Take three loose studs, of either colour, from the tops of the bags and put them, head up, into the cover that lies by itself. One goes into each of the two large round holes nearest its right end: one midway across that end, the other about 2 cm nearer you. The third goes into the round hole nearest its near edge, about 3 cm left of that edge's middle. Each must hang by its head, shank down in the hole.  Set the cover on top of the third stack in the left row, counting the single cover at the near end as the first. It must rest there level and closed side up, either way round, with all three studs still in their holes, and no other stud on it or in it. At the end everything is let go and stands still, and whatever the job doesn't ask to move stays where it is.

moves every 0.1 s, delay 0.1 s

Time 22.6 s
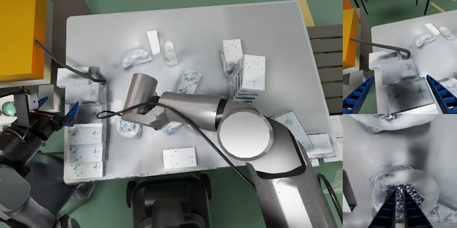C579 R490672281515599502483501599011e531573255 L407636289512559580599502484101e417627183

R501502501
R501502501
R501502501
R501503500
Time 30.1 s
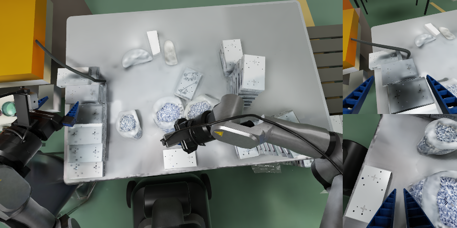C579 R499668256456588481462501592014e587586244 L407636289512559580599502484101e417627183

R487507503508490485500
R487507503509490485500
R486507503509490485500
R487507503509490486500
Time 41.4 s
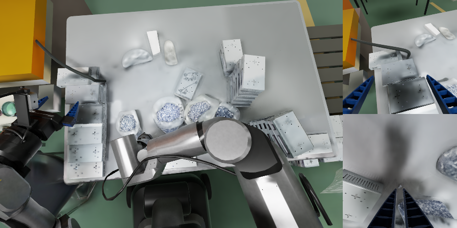C579 R485680254519597513446500584012e528582252 L407636289512559580599502484101e417627183

R498498501499518502500
R499499500499518502500e498494501
R500499500499518502500e498492502
R500498504501518501500
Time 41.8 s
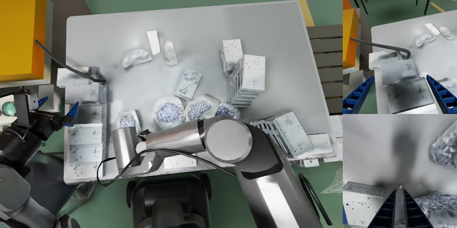C579 R484680253518598506470500595012e528581252 L407636289512559580599502484101e417627183

R500498503500518501500
R499499501500518502500
R500499501500518502500
R500499501499515502500e502494502
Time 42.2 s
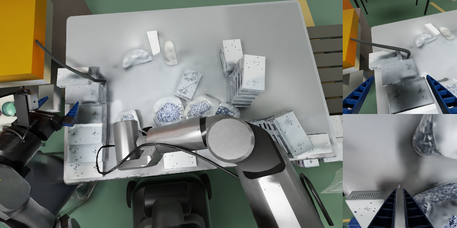C579 R484679254517598501497499600012e528580253 L407636289512559580599502484101e417627183

R499499501499514502500e501493502
R501499504501507501500
R501500502
hold
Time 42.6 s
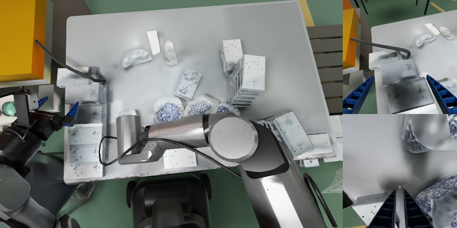C579 R484679254515599499509500600012e529579253 L407636289512559580599502484101e417627183

hold
hold
R501502500
R501505500
R502505499
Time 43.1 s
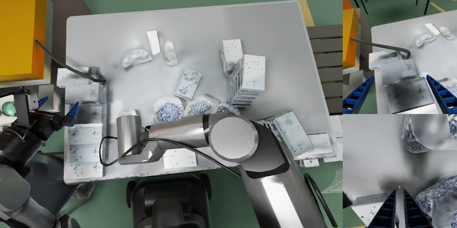C579 R484680254515599499508500600012e529579253 L407636289512559580599502484101e417627183

R502506499
R501507499500501499500
R501506499
R501506499
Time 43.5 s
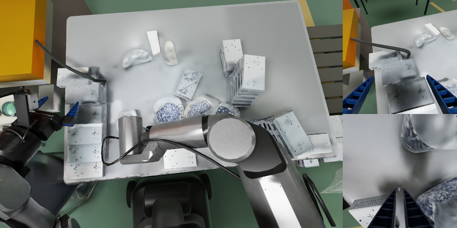C579 R484682254516599499509500600012e529581253 L407636289512559580599502484101e417627183

R501506500
R500505499
R500504499
R500504499
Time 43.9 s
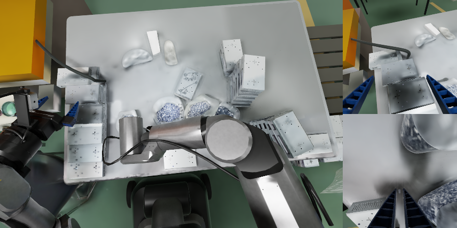C579 R485684254516599499509499600012e528582252 L407636289512559580599502484101e417627183

R501503499
R501502499
R501502499
R501502499
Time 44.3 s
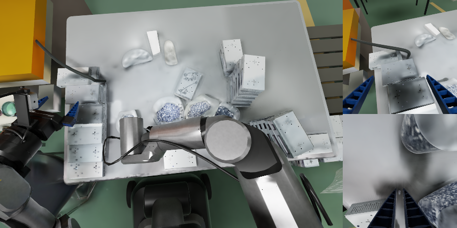C579 R485685254516599499509499600012e528582252 L407636289512559580599502484101e417627183

R501502499
R501502499
R501502499
R501502500
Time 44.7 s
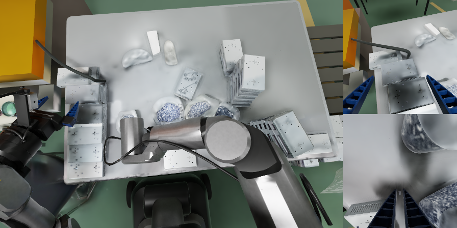C579 R485685254516599499509499600012e528583252 L407636289512559580599502484101e417627183

R500500500
hold
R500499500
R500498500
hold
R500499500
hold
R500500500500501500489
R500500500500501500489
hold
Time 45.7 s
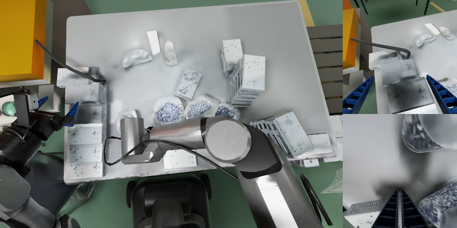C579 R485685253516599499510500600004e529582253 L407636289512559580599502484101e417627183

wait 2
R499487501500499502497
R498475502500497504497
R495471505500494507497
R494474505500493509497
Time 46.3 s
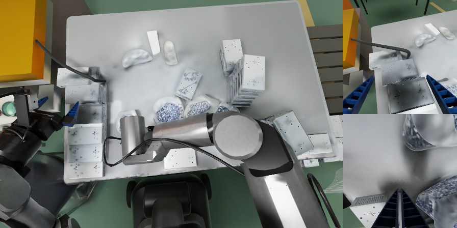C579 R484678254511599499506500600004e534578255 L407636289512559580599502484101e417627183

R494479506501492511497
R493483506501492511497
R494487505499492511497
R493490505499492511497
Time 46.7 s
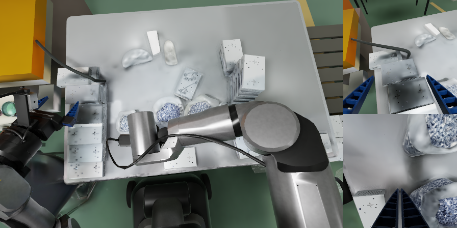C579 R481670256495600499494500600004e543573258 L407636289512559580599502484101e417627183

R494493505499492511497
R494495504498491511497
R495496504498492511497
R494497504498493511497
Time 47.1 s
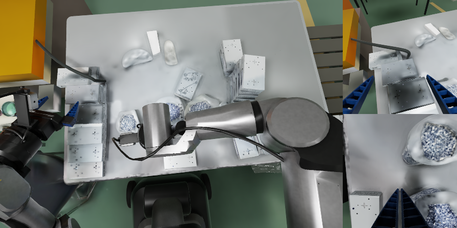C579 R479668259479598496481500598004e552573258 L407636289512559580599502484101e417627183

R494498503497492511497
R494498504496492511497
R495499506496493511497
R495500506496493511497
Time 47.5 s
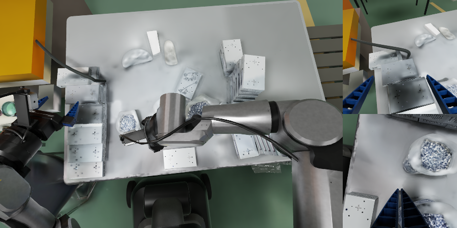C579 R476666260464593488468500595004e559576257 L407636289512559580599502484101e417627183

R495501506496493511497
R494501506496493511497
R494501506495493511497
R494501506494493511497
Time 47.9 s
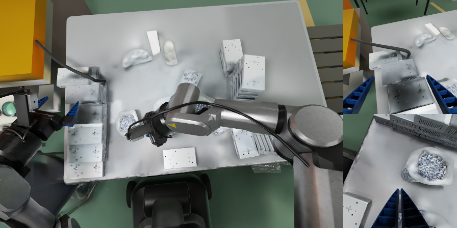C579 R473666262452585477456499590004e563583255 L407636289512559580599502484101e417627183

R494502505492492512497
R495501504491492512497
R496501504491494512497
R497500503491494513497
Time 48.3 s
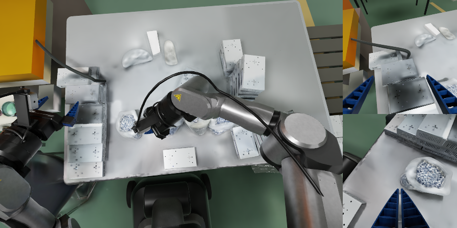C579 R472666264442572462445500583004e560591252 L407636289512559580599502484101e417627183

R501500501490495513497
R504499500490497513497
R512497496490501512497
R518496492490504512497
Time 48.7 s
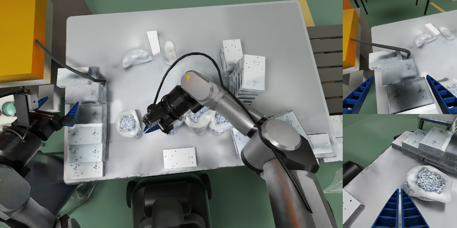C579 R473664263432553450440499580004e558598248 L407636289512559580599502484101e417627183

R527496488493508509497
R531495485495513506497
R524496487497509504497
R523497485498509502497
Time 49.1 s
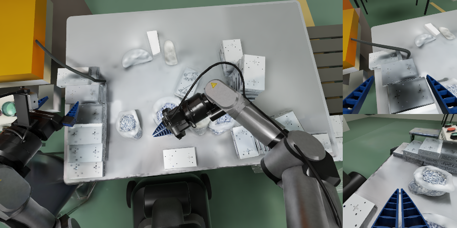C579 R484662259421542456451500587004e575601241 L407636289512559580599502484101e417627183

R525493485500513501497
R525497485500511500497
R524497484499511499497
R527495483500515499497
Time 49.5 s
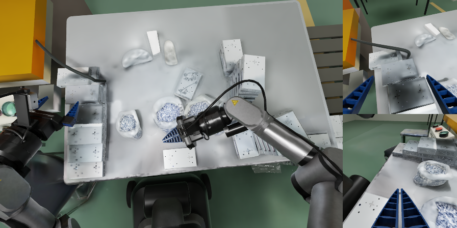C579 R493660254414542470467500595004e592600231 L407636289512559580599502484101e417627183

R522498486500510499497
R523500484499511499497
R526498485500515499497
R523501484499510498497
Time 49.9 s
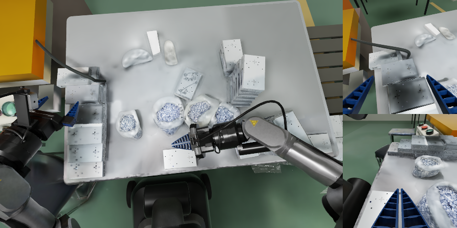C579 R503659249411544488487499599004e605595218 L407636289512559580599502484101e417627183

R521503485499511499497e518491467
R526504486500515499497e520488458
R530512480499515498497
R527514481499514498497
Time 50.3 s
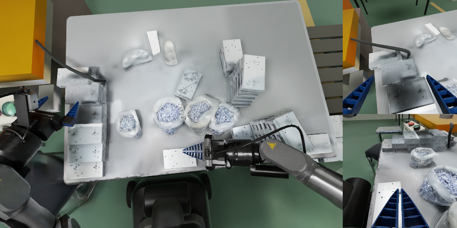C579 R513660244411545505505499600004e613590204 L407636289512559580599502484101e417627183

R515509488498509499497
R511512491498506499497
R510515495500506500497
R510517493499506500497
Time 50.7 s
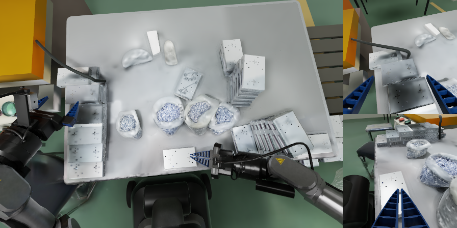C579 R519665240412546514516499599004e615589194 L407636289512559580599502484101e417627183

R508513494499505500497
R505511497
R503510498
R501508499500501499497
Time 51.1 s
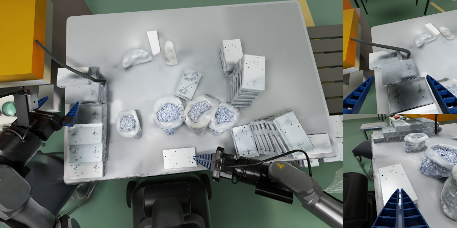C579 R521670239413546518520500598004e614591190 L407636289512559580599502484101e417627183

R501507499
R500507499
R500507498500501500497e496508493
R500507499e496508493
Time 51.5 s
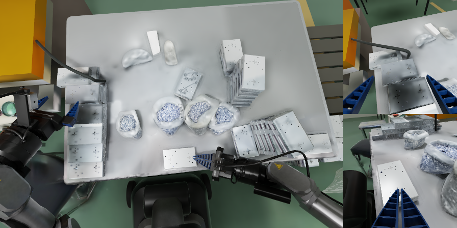C579 R521673239414547518521500598004e613593189 L407636289512559580599502484101e417627183

R501505499
R501503500
hold
hold
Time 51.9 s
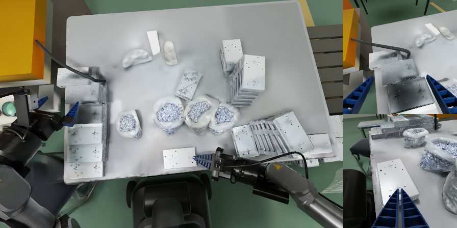C579 R522674238414547519522500598004e613595187 L407636289512559580599502484101e417627183

hold
R498502500
R498504500
R497505500
R497505500
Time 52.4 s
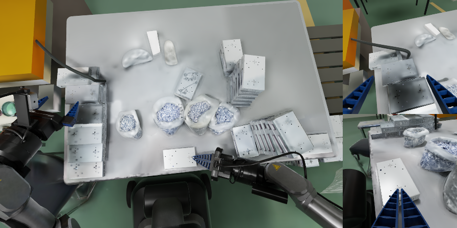C579 R521675238414547519522500598004e612596187 L407636289512559580599502484101e417627183

R498504500
R499503500
R498502500
R498501500
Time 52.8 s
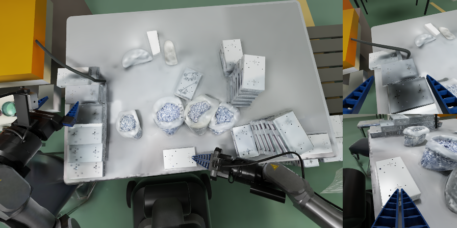C579 R520676238414547519522500598004e611597187 L407636289512559580599502484101e417627183

R498501501
R499502501
R499501501
R498501500
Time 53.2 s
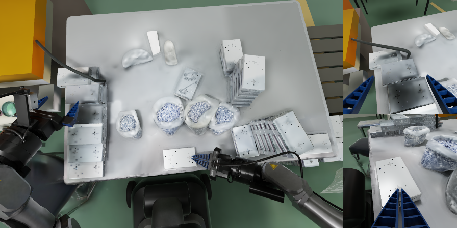C579 R520677239414547519522500598004e611598187 L407636289512559580599502484101e417627183

R498501500500500502497
R498501500501500504497
R500502501502501507497
R501502500501501509497
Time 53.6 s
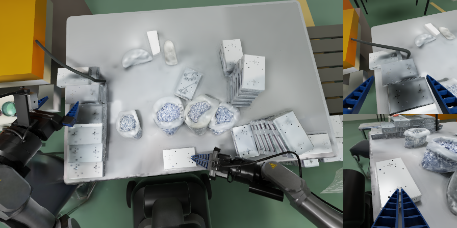C579 R519677238411541519521499598004e609601186 L407636289512559580599502484101e417627183

R502503500501501508497
R502502501501501507497
R501501501500501505497
R501501501501501504497
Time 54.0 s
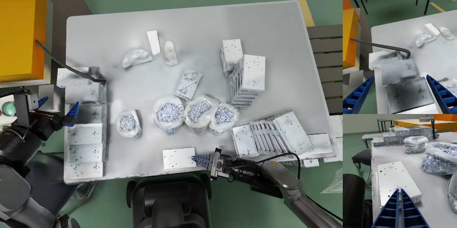C579 R520678238407532520522501598004e605606183 L407636289512559580599502484101e417627183

hold
hold
hold
hold
